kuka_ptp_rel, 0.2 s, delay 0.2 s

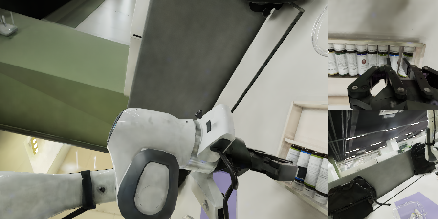R joints -3 29 -12 -136 24 163 14, 464 -161 35, 1 1 -100, 78 63 1, 28. Camera 228 -420 350, 76 64 -13, 6 -27 -96

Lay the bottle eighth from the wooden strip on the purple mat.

PTP_REL {A1 -0.22, A2 0.12, A3 0.29, A4 -0.13, A5 0.16, A6 0.40, A7 -0.27}
GRIP(48.1)
